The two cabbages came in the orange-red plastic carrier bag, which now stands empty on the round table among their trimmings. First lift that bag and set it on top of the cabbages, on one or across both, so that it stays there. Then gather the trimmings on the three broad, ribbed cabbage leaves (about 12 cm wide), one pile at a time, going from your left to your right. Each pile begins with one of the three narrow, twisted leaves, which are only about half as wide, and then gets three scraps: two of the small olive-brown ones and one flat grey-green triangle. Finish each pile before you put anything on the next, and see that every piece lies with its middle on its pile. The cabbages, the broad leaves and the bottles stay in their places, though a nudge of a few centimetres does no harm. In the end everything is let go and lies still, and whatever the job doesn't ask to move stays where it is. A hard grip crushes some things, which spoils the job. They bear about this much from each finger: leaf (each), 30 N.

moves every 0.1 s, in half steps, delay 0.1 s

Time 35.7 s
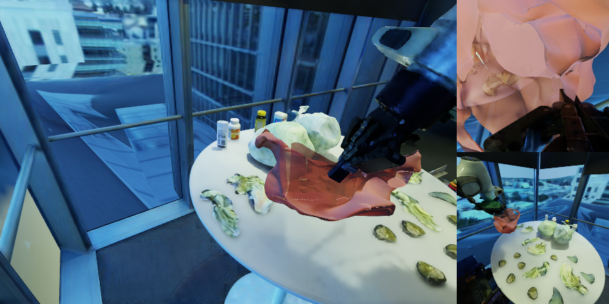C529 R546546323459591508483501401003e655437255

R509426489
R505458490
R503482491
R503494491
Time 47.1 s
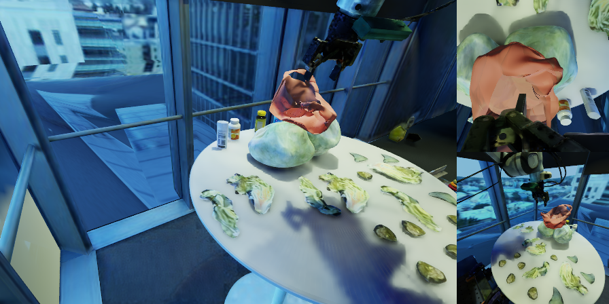C529 R564532405487595529408499462088e636447288

R526580442497502497500
R523580447
R521580452497502497500
R519580452497502497500
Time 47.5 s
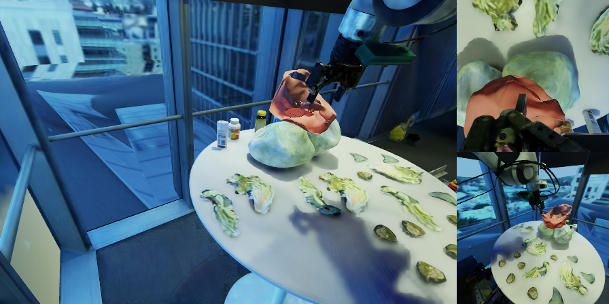C529 R567546398489596526407499463088e637447287

R517578455497502497500
R517582459499502496500
R515586460499502496500
R514588462499502496500
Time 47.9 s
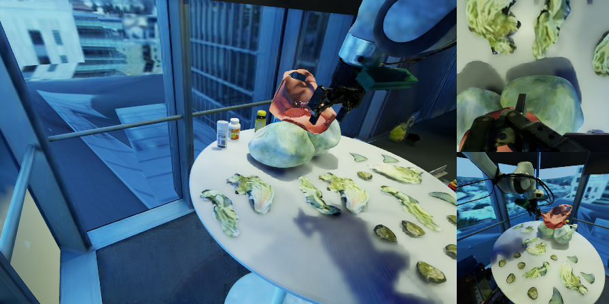C529 R569558391491597522407500464088e636447287

R512590465497502499500
R510590465497502499500
R511588467497502499500
R510590470497502497500
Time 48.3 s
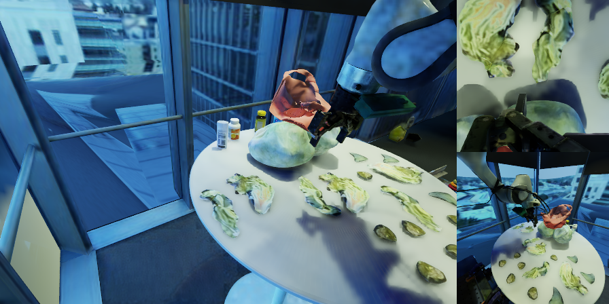C529 R571573384493598519406500466088e633449290

R507590475497502497500
R506590477497502499500
R504594484496502499500
R503596491495504497500
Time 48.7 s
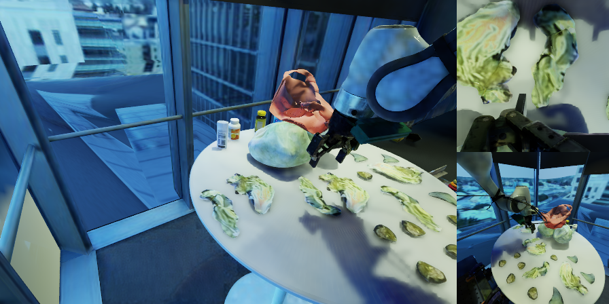C529 R572585381494599516406500466088e630452294

R501584496
R497574503496504499500
R492562509
R490552514496502501500
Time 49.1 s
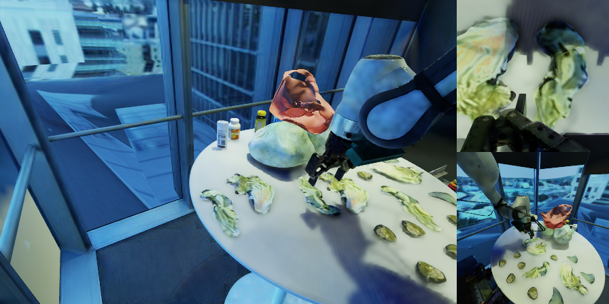C529 R574598378497599512405501468088e627457298

R488540516
R488534516498502501500
R488528516
R490524516
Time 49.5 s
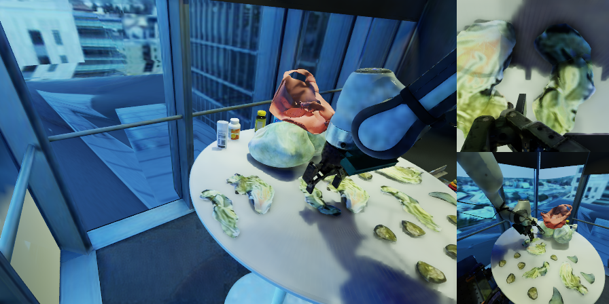C529 R573603379498599510405501468088e625461301

R490522516499502503500
R490520514
R490518514
R491518513
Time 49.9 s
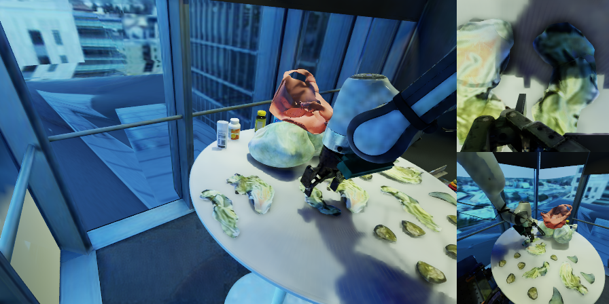C529 R573606379498600510405502468088e624463303

R491514513
R491510513
R493506513
R493502513
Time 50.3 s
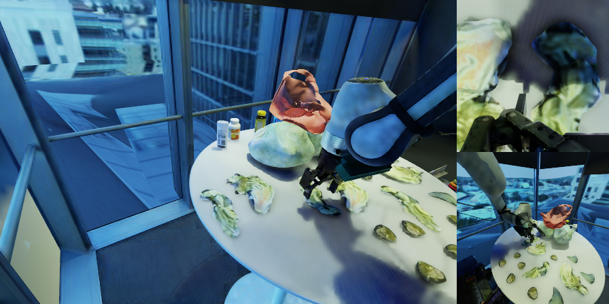C529 R573608379499600509405502468088e623464304

R493500511
R495500510
R496502508
R499502504
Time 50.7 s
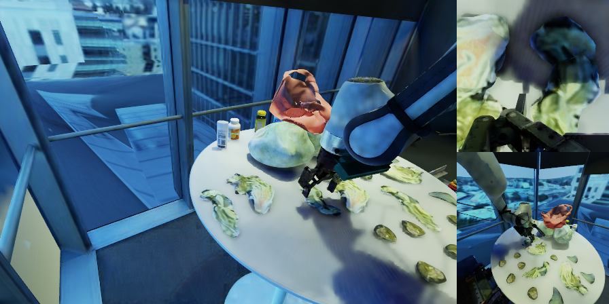C529 R572608381497599510405500469088e623464304

hold
hold
hold
hold
